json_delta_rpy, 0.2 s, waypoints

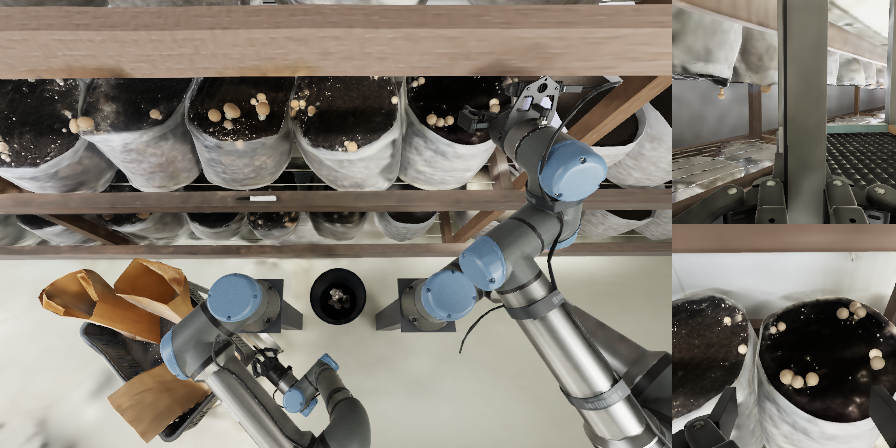R 370 -316 1382, 85 2 -53, 2 -100 0, 88. L -136 350 572, 63 77 -14, -77 63 0, 21. Camera -103 13 1931, 35 0 -94, -1 -100 0

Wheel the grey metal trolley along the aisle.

{"left": {"position": {"x": 3.1, "y": -2.0, "z": 1.0}, "rotation": {"roll": 0.0, "pitch": 0.0, "yaw": 0.6}, "grip": 0.00}}
